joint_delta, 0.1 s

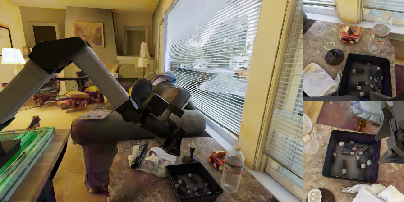R joints -4 136 83 16 -10 -6, 574 -20 167, 80 11 -58, 13 -99 -1, 64. Camera 347 -487 500, 27 93 -26, 96 -27 3

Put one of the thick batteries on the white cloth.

R495608597503483488499
